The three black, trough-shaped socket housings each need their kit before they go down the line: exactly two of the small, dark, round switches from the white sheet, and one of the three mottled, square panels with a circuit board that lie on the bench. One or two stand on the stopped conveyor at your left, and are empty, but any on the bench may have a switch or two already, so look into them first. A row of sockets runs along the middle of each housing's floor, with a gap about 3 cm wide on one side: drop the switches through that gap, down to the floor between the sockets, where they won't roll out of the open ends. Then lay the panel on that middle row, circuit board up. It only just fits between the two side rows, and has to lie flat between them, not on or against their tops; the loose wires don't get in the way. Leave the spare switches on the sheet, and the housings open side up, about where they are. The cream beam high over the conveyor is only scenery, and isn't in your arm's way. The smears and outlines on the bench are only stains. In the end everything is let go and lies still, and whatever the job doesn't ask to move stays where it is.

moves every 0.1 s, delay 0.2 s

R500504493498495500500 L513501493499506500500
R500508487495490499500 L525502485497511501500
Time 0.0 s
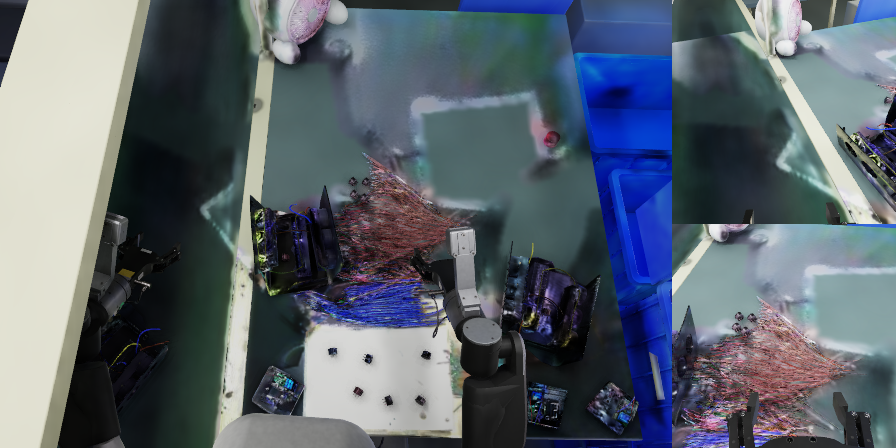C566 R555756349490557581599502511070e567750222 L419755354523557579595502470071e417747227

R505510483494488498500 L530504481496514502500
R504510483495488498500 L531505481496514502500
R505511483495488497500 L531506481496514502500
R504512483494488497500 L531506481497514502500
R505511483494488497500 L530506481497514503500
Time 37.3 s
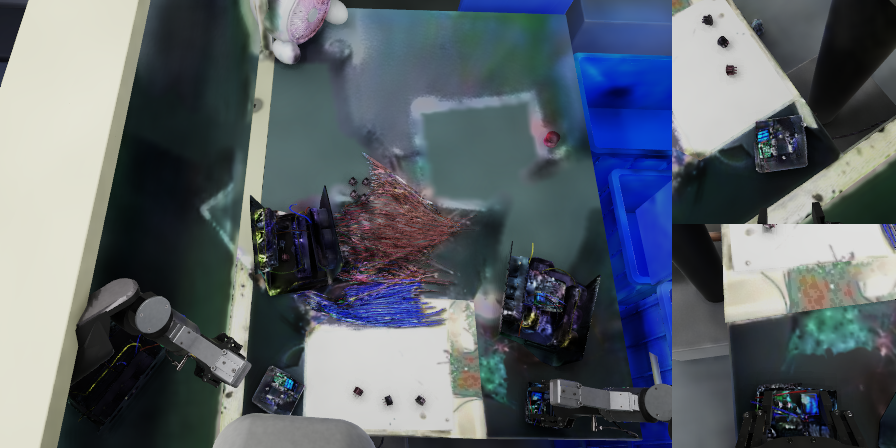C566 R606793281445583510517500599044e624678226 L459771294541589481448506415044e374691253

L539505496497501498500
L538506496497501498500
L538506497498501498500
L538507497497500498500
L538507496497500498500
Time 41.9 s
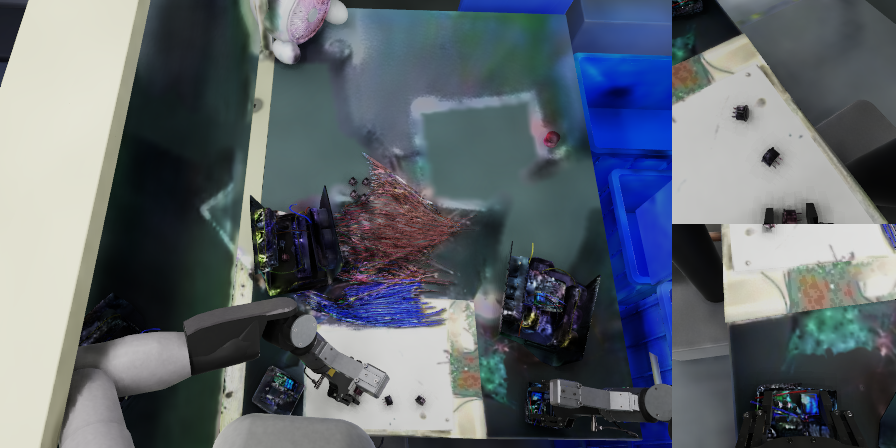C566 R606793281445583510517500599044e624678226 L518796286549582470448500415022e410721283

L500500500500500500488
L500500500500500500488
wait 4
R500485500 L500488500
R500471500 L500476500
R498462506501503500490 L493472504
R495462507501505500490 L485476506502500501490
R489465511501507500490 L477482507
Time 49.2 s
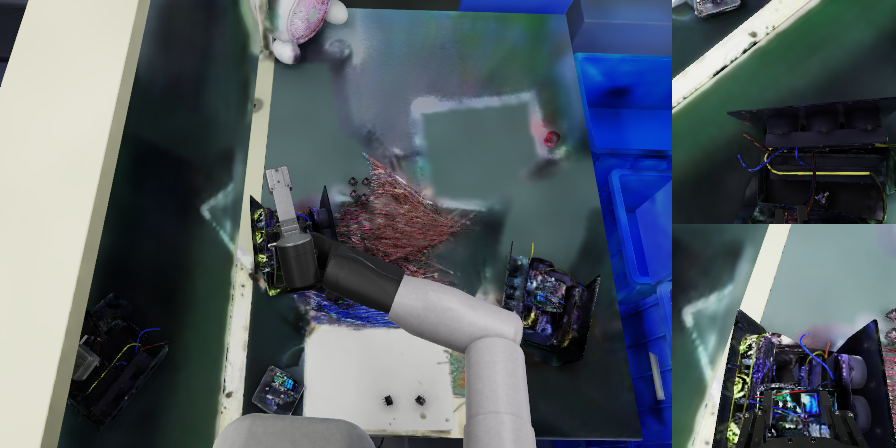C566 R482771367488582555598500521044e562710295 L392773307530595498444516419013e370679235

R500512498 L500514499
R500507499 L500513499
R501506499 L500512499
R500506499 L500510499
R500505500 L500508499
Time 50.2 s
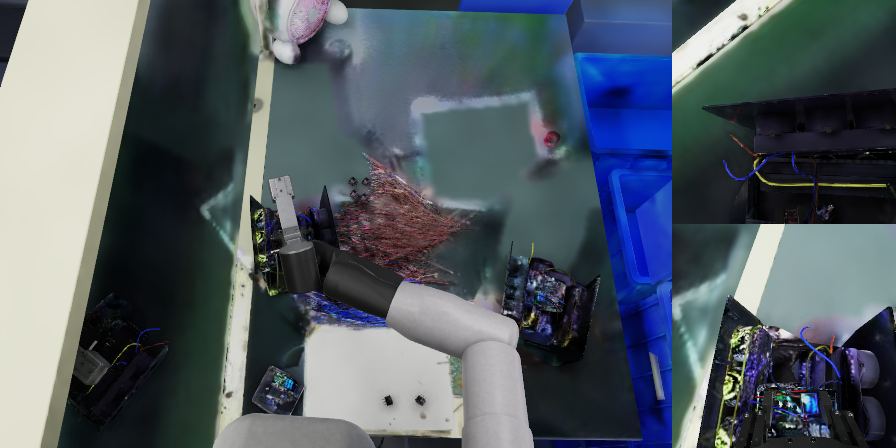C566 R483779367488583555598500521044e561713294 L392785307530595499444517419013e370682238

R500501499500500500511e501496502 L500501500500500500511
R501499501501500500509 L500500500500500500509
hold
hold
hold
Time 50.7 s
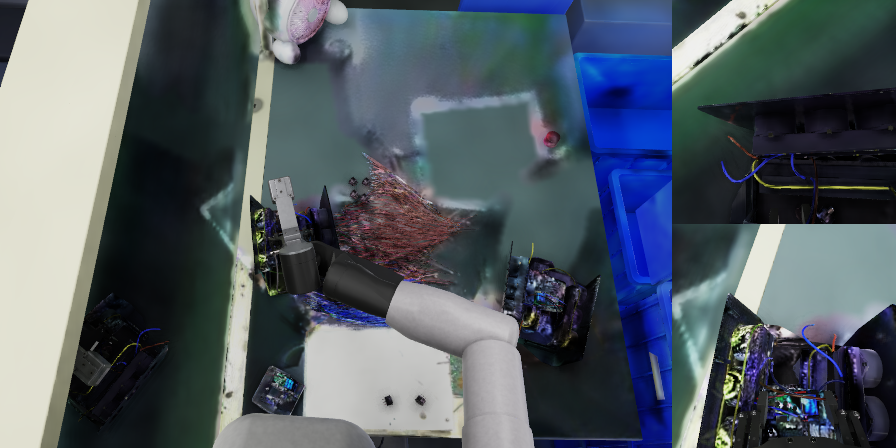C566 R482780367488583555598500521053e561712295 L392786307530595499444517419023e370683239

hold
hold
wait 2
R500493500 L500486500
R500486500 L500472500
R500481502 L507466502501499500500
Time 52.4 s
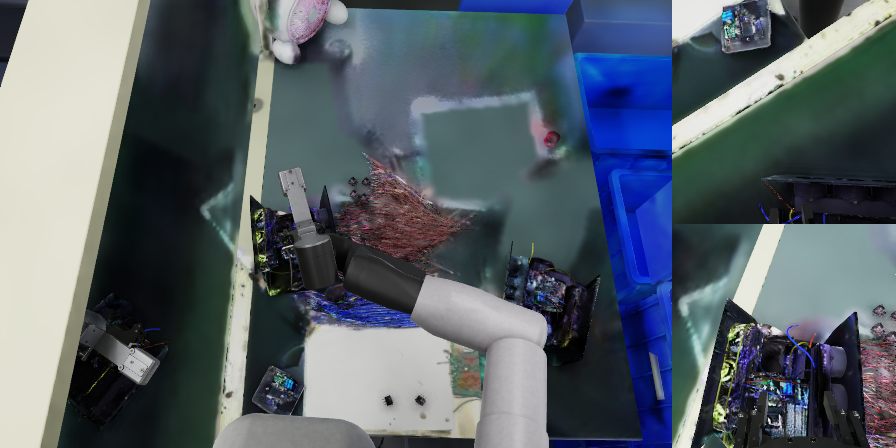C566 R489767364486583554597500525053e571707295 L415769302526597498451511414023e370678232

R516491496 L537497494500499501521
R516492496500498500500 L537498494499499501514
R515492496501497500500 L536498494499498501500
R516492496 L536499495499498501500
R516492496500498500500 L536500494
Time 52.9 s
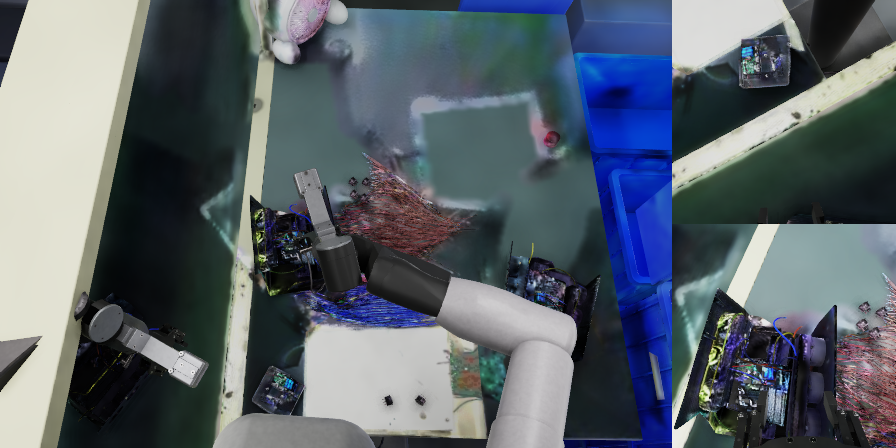C566 R496764361483583553596501529053e580703293 L432768299524597497455508411043e370681238

R516492496500497500500 L537501494499499501500
R517492497 L536503493499498501500
R516493496501498500500 L537504492499498501500e509522526
R515493496500497500500 L536505492499498501500e511524527
R516493496 L537507491498499500500
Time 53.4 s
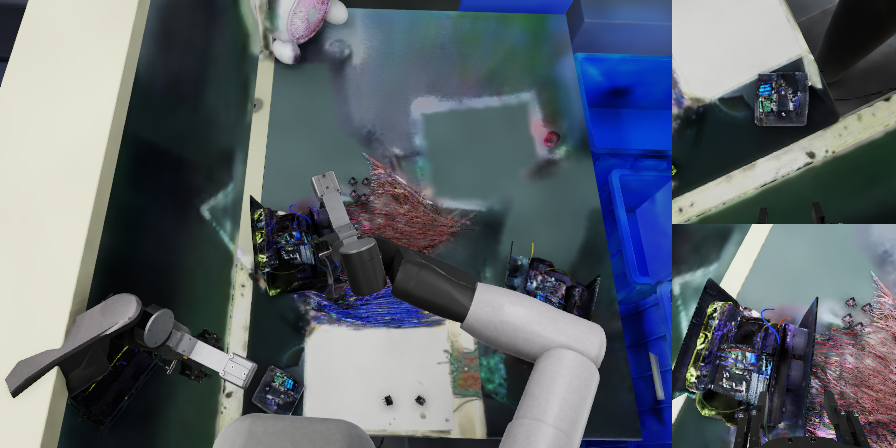C566 R504761359481583552594501533053e588701289 L449769297521598497460505409044e373688249

R517492497501498500500 L536508492498499500500
R510495498 L522505494
R510496499 L519505495499499500500
R509495498500498500500 L519506496499498501500e512505521
R510495498 L522507494e514504524
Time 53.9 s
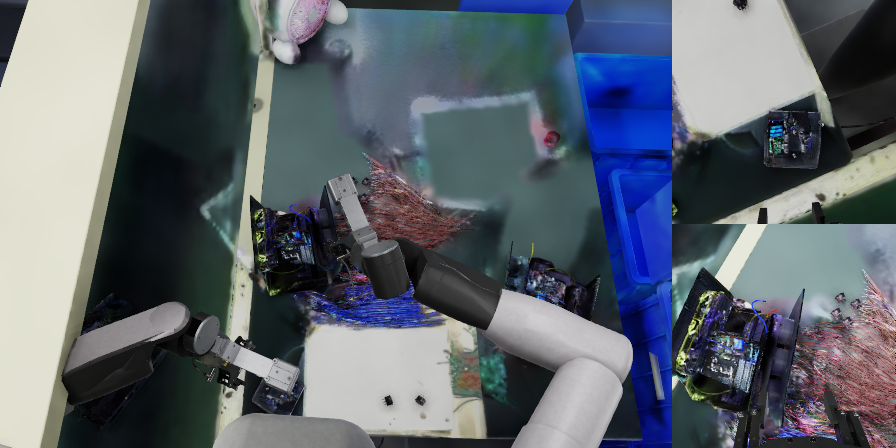C566 R511760357479583552593501537053e595699285 L464772294520598495463503407044e378697261

R506495500 L512503499
R504496500 L509503500500499501500
R505497499 L510504500
R505497499501499500500 L511504499
R504497500 L508503499499500500500e506497511
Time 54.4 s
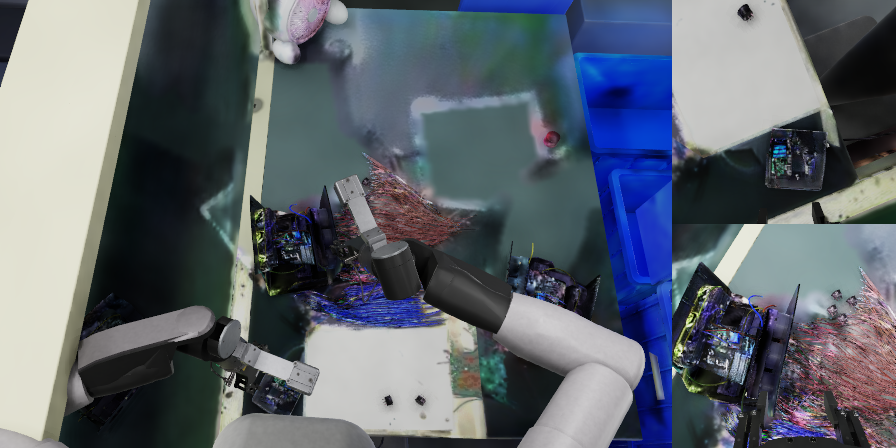C566 R514759355478583551592501538053e598698283 L471775293519598494465501406044e383699268

R504497500 L507503499e506495511
R504497500 L506502502
R503497500500499500500 L506502500500499501500
R503497500 L506502500
R503497501 L505502500
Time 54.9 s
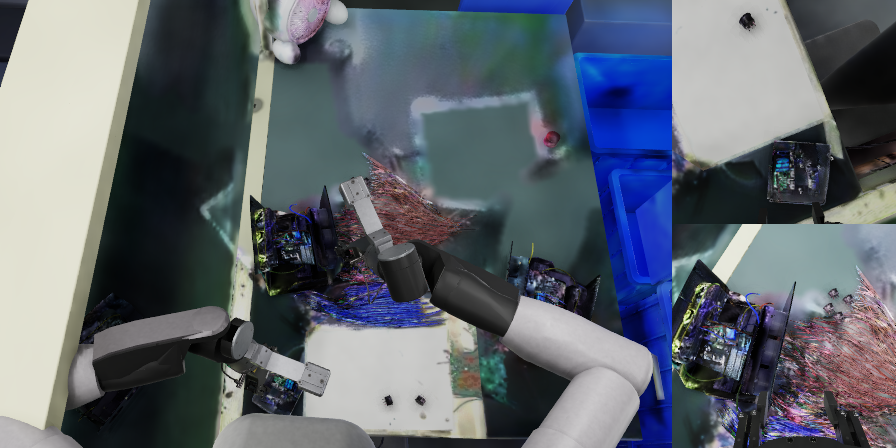C566 R516758355478583551592501539053e600697281 L475777292518598493466500406044e385699273

R501497501 L502501500
R500498501 Le500495502
R500498502 Le500495502
R500498502
R500498502
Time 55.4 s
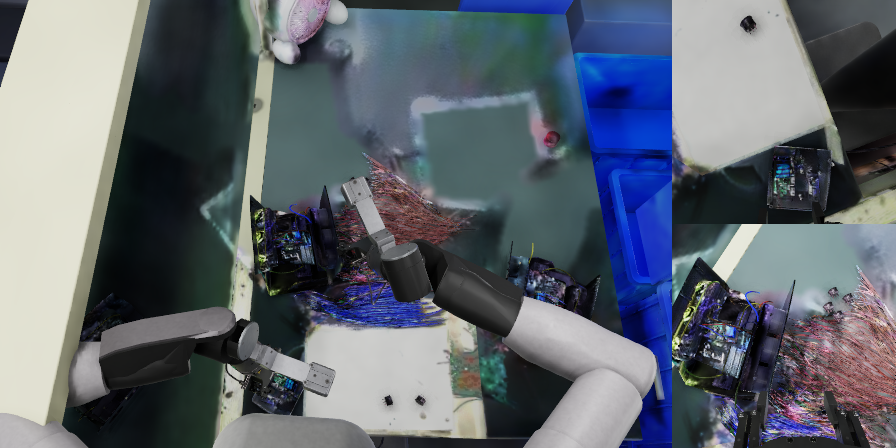C566 R517758354477583551592501540053e601697281 L476778291518598493466499406044e387700274

R500498501
hold
hold
hold
hold
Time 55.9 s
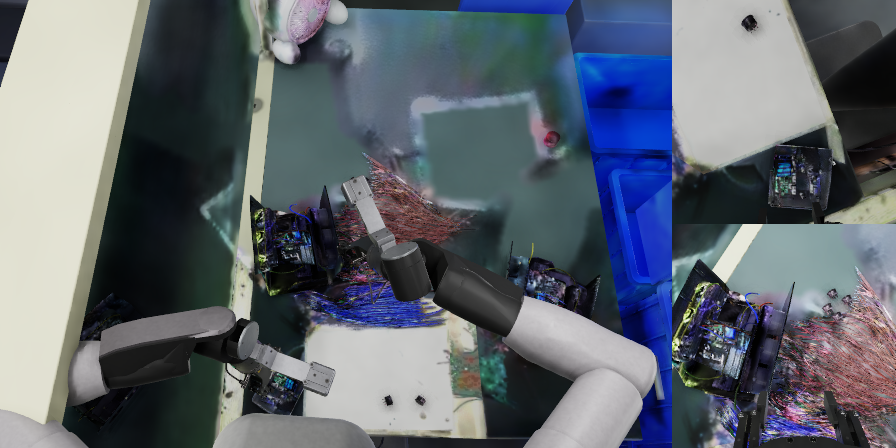C566 R517757355477583551592501540053e601697281 L476777292518598493466500406044e387699275

L504513499500501500500
L506524499500502500500
L506527495499503500500
L504522496
L503514497
L502512497
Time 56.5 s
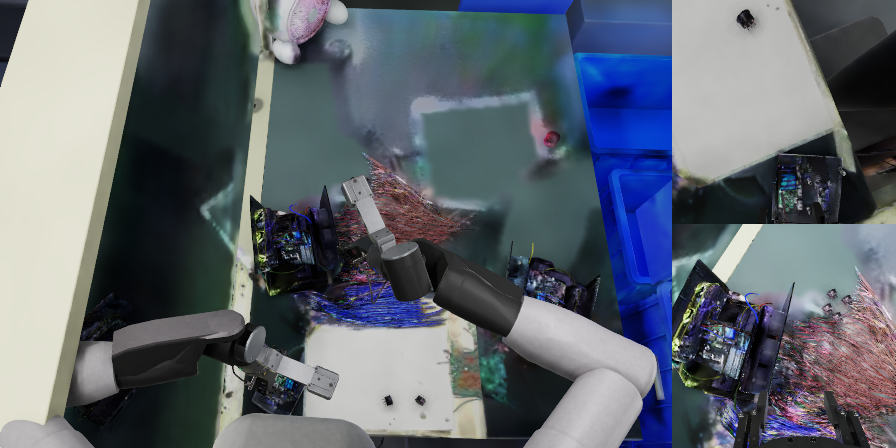C566 R517757355478583551592501540053e601697281 L478785292518598494464501407044e389702276

L502511498
L501511497
L501509498
L501508498
L502507498
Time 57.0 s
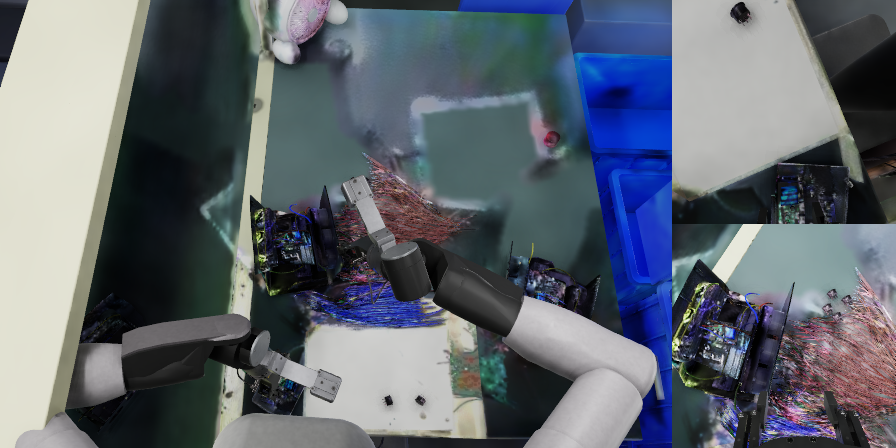C566 R517757355478583551592501540053e601697281 L479791291518598493463500407044e391705276

L502508498
L501507498
L500504498500501500460
L500502499500501500460
L500501499500500500469
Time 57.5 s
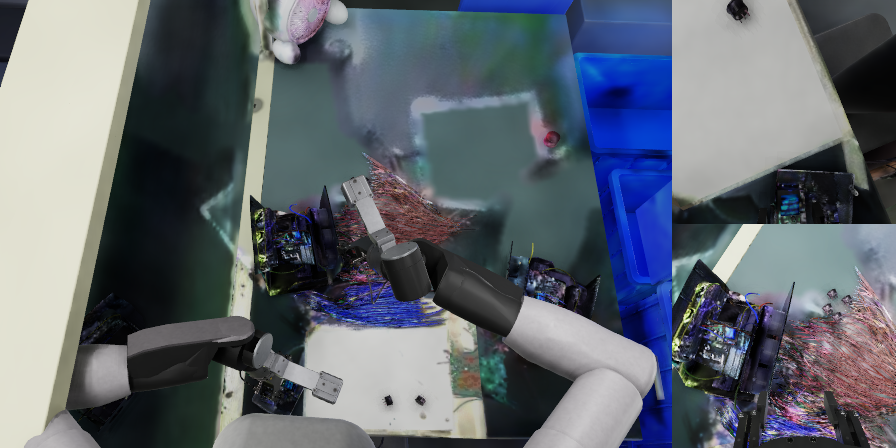C566 R517757355477583551592501540053e601697281 L480794291518598493463500407038e392707276

L500501499500500500474
L500501499500500500474
L500501500500500500474
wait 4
L500486500
L500471500
L492464501
L484466501501501500490
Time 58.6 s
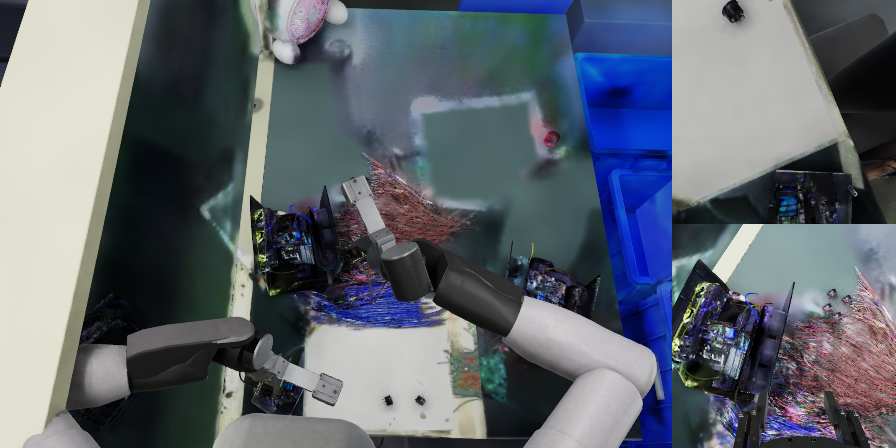C566 R517757355477583551592501540053e601697281 L480791290518598492463499407027e391706276

L475472499500502500490
L471476499
L466480499501501500490
L466482499
L465484500501501500490
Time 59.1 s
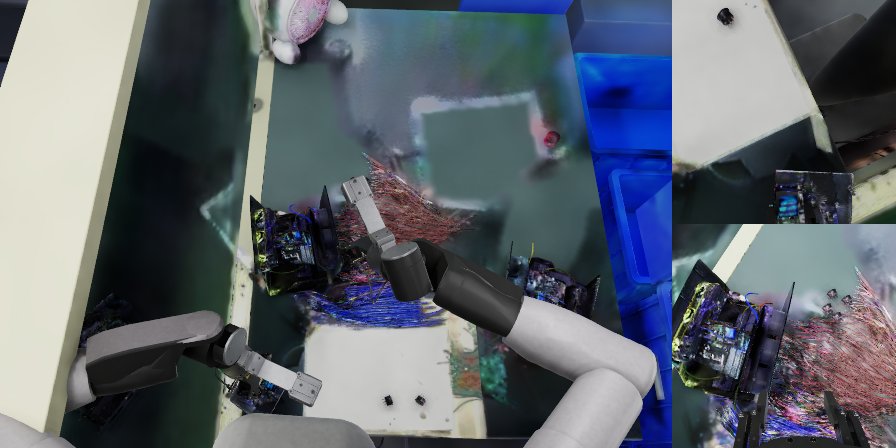C566 R517757355477583551592501540053e601697281 L470777289518598492460500408027e382696269

L464485500500501501490
L463486501500501501490
L464486503
L463488504501501500490
L463488503
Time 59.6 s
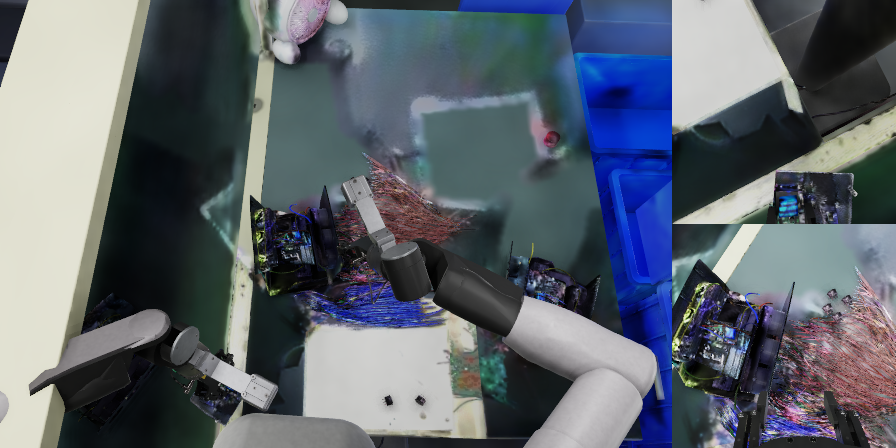C566 R517757355477583551592501540053e601697281 L453770287518598491457499410027e373686252

L461490504501500501490
L462490505501501501490
L462491507
L462492508500500500490
L462493508500501500490
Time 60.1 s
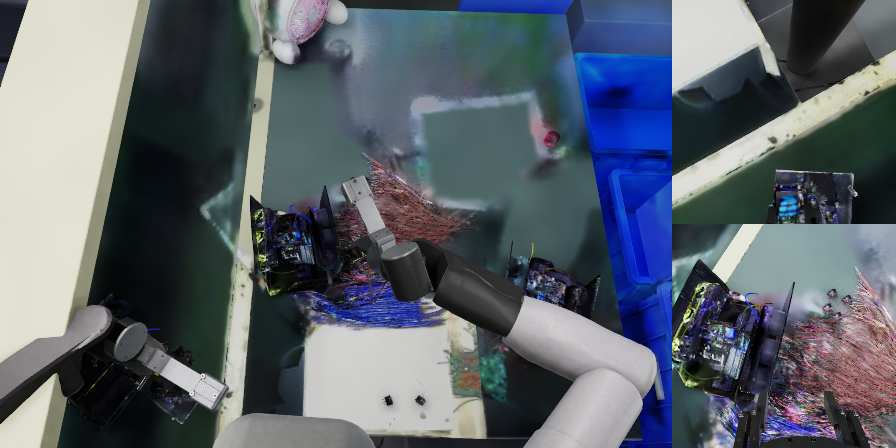C566 R517757355477583551592501540053e601697281 L435766288517598491453500412027e370680236

L462493508
L462494509501500501490
L462495510500501501490
L462496510
L463497511501500500490
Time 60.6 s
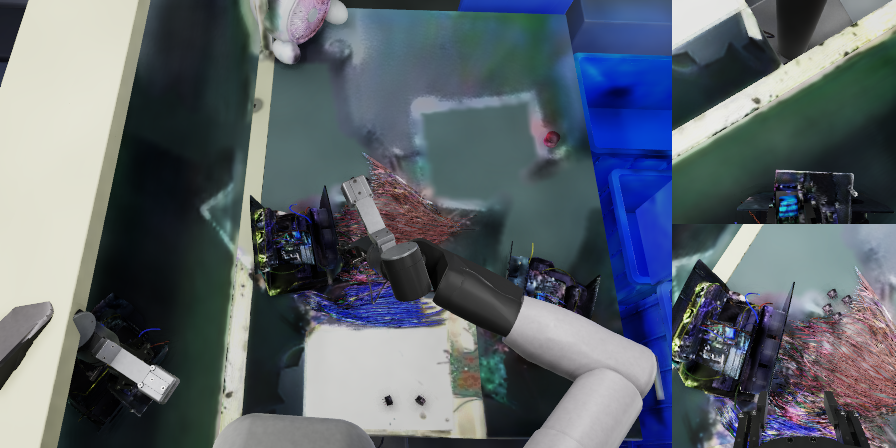C566 R517757355477583551592501540053e601697281 L417763291517598490450500413027e370677228

L466498511501501500490
L471499510
L477500509
L487499505e500495504
L490500504e500495504
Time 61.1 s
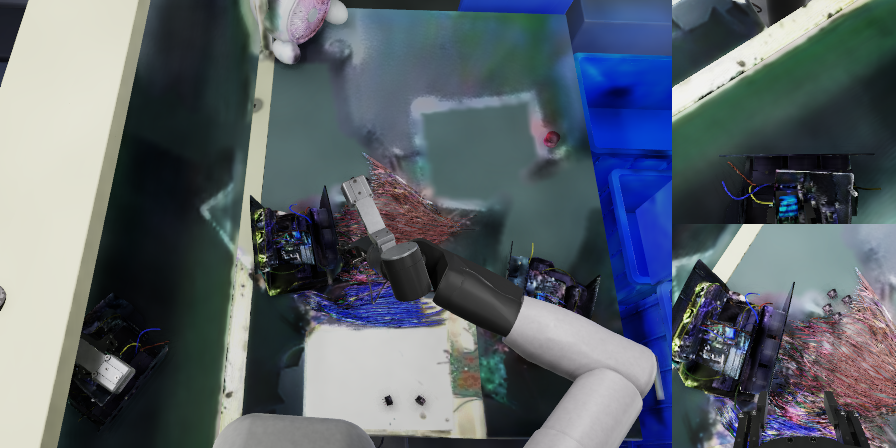C566 R517757355477583551592501540053e601697281 L401763296517598490448500414027e370677226

L490502503499501500490
L489502503
L491501504
L493501503
L494500502
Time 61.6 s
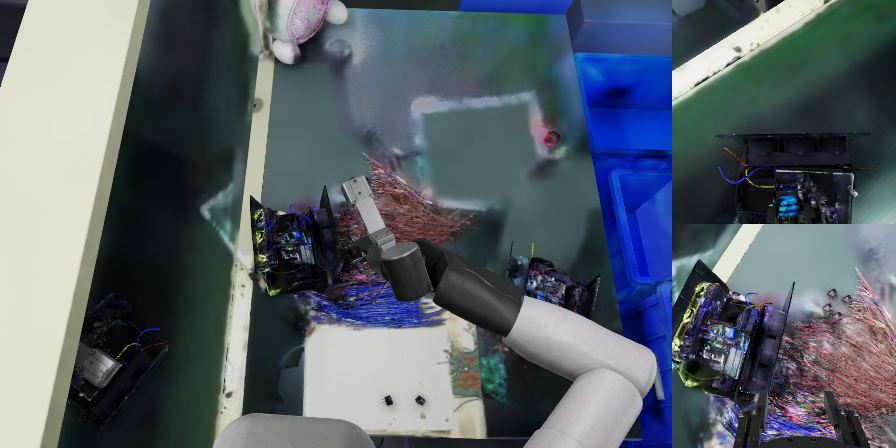C566 R517757355477583551592501540053e601697281 L395764298517598490448500415027e370676228

L493500502
L493501502500501501490
L495501502
L498500501
hold
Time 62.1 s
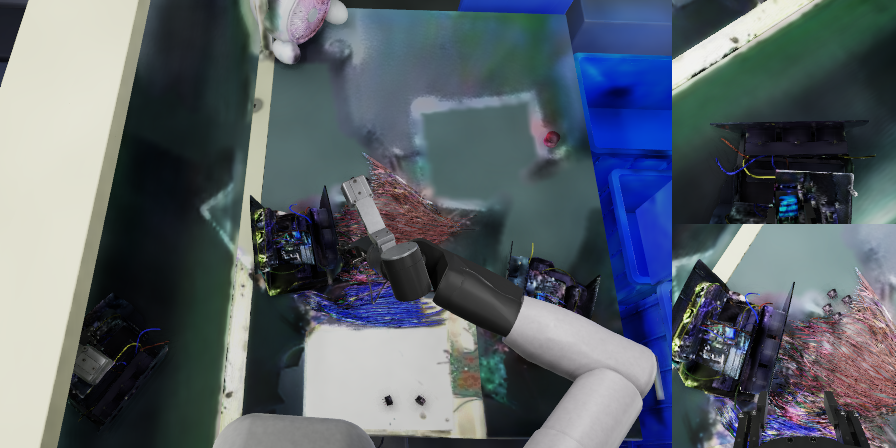C566 R517757355477583551592501540053e601697281 L392764299516598490447500415027e370677229

hold
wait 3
L500513500
L500524500
L501527497
L501516498
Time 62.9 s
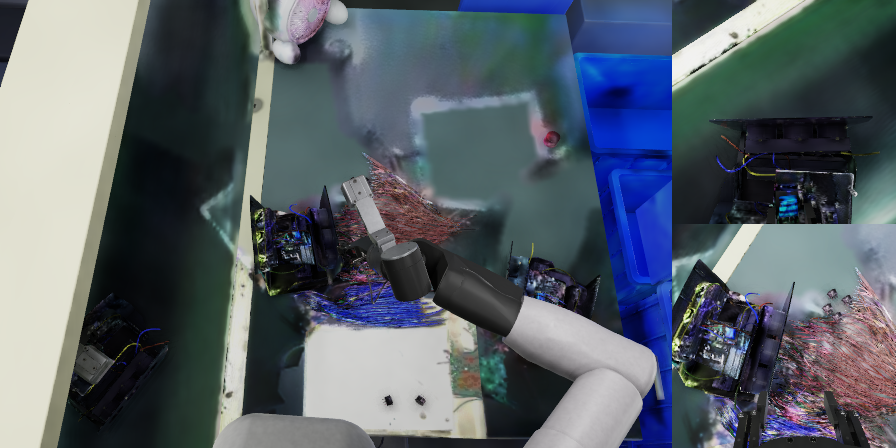C566 R517757355477583551592501540053e601697281 L391767300516598490447500415027e370677230

L500513498
L499514500
L500514498
L501511499
L500508499
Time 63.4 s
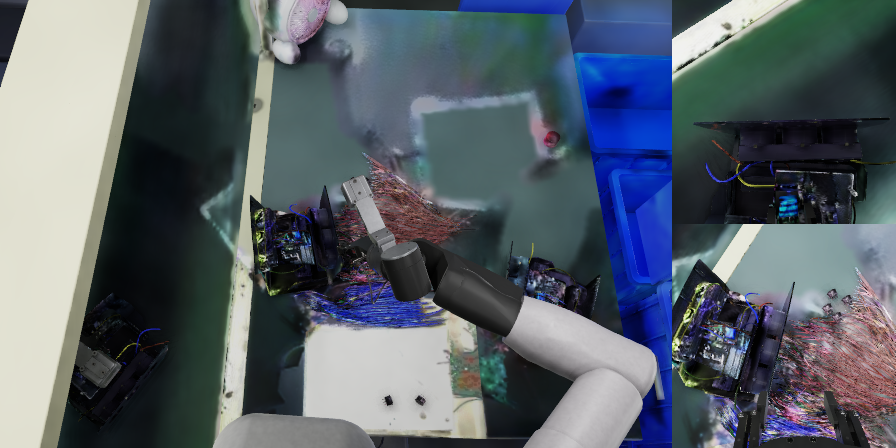C566 R517757355477583551592501540053e601697281 L391775299516598490447500415027e370678233

L500508499
L500508499
L500508499
L499508500
L500506500
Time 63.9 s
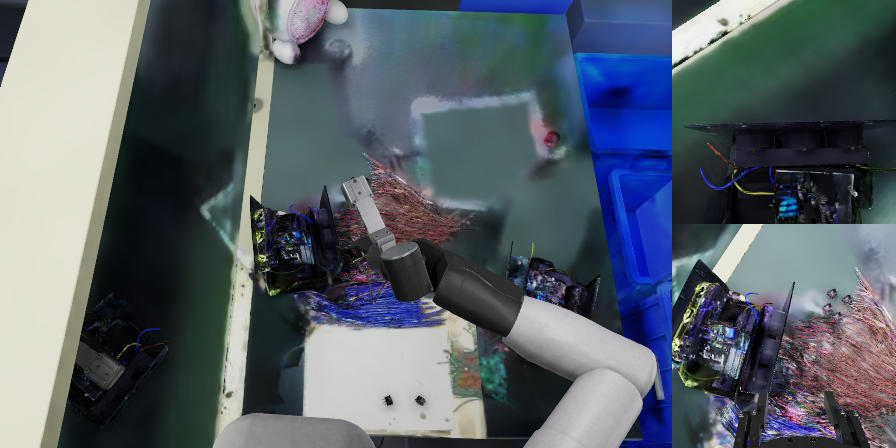C566 R517757355477583551592501540053e601697281 L392779299516598490447500415027e370679234

L500503499500500499514
L500501499500500499511
L499501499500500500509
hold
hold
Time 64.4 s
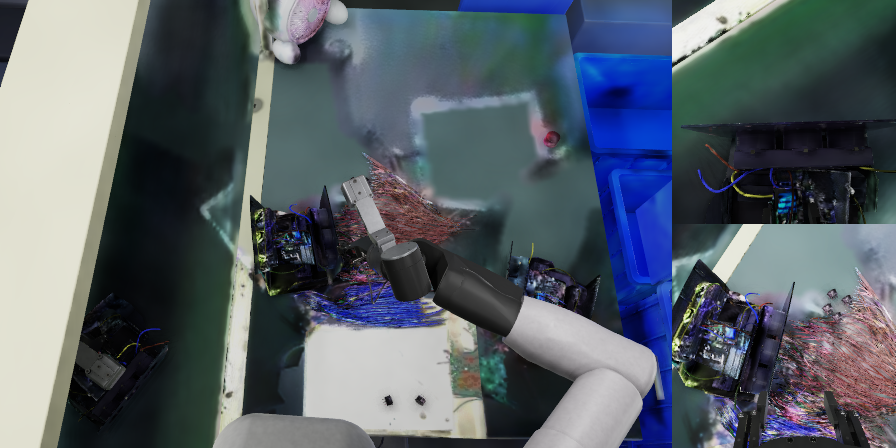C566 R517757355477583551592501540053e601697281 L392781299517598490447500415037e370680235

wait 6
L500487500
L500473500
L496466507504499498500
L492467510507499497500
L484472512510498496500
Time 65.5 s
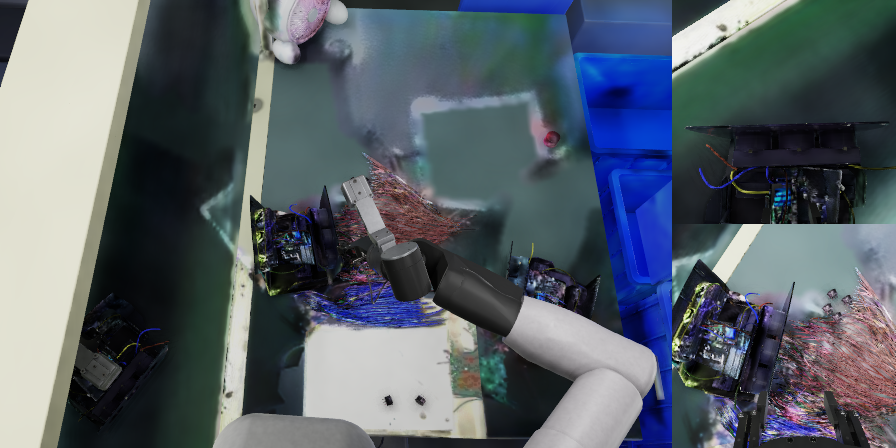C566 R517757355477583551592501540053e601697281 L392775299517598489447500415037e370678232

L480476516511498495500
L481484513509497496500
L487490510506498497500
L491494507504499498500
L493495506503499499500
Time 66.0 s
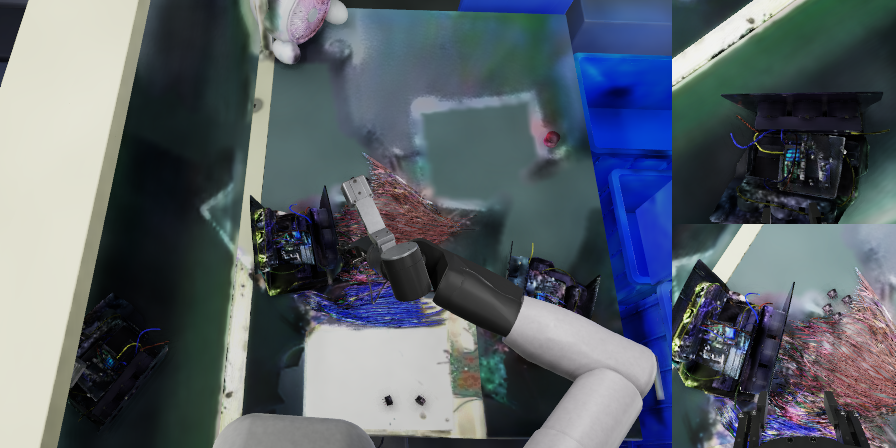C566 R517757355477583551592501540053e601697281 L385764304524597504450516415037e371675225

L494496505503499499500
L494496505503500499500e500494501
L493496504502500499500e500494501
L493497503502500499500
L496498502
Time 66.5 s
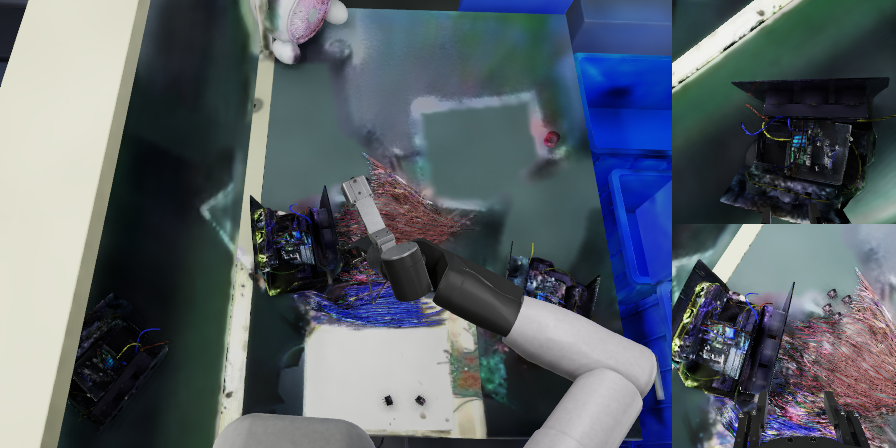C566 R517757355477583551592501540053e601697281 L382762307526596510451522416037e371674224

L498499501
hold
hold
hold
hold
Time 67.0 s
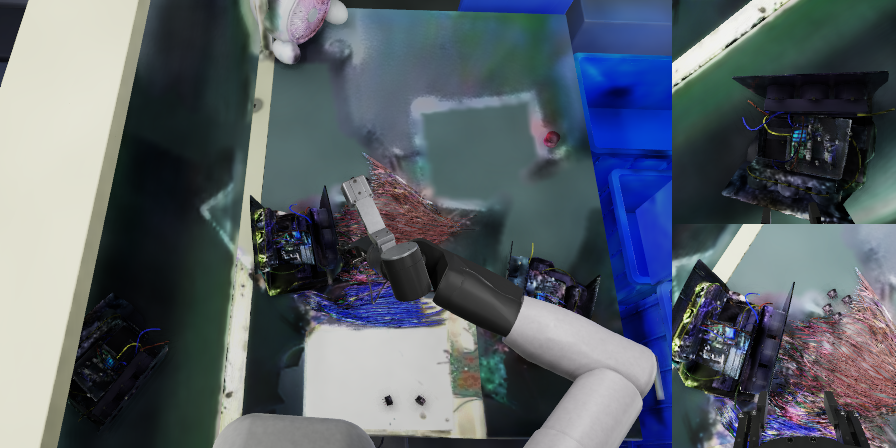C566 R517757355477583551592501540053e601697281 L380762307527596512451524416037e371673224

hold
hold
hold
hold
hold
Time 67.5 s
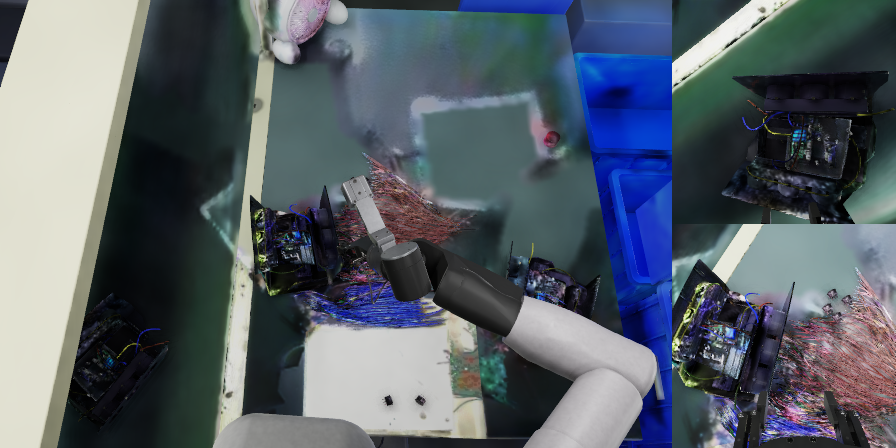C566 R517757355477583551592501540053e601697281 L380762307527596512451524416037e371673224

hold
hold
hold
hold
hold
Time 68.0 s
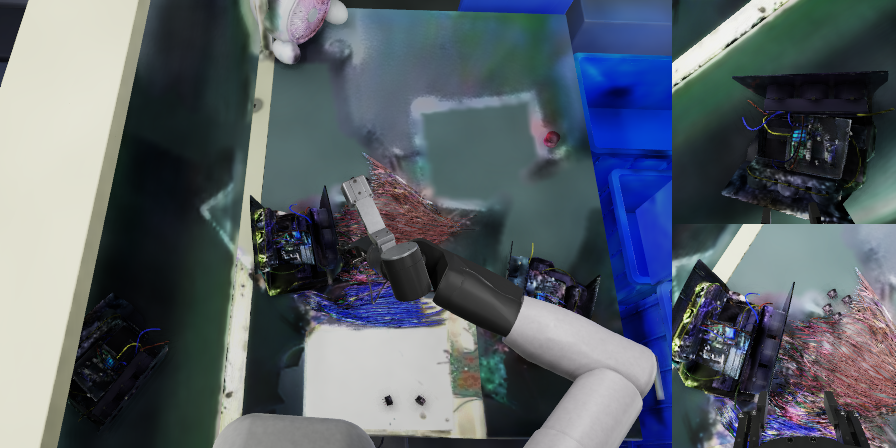C566 R517757355477583551592501540053e601697281 L380762307527596512451524416037e371673224

done
